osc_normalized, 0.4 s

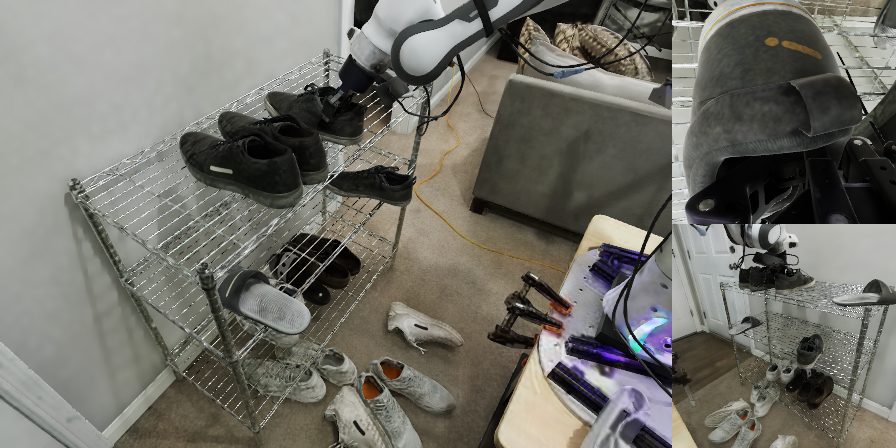R 730 25 189, 42 28 -86, -22 95 20, 12. Camera 205 672 659, 43 -58 -69, -79 -62 2

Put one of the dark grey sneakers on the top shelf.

[0.002, 0.006, 0.006, 0.002, 0.001, -0.002, 0.29]
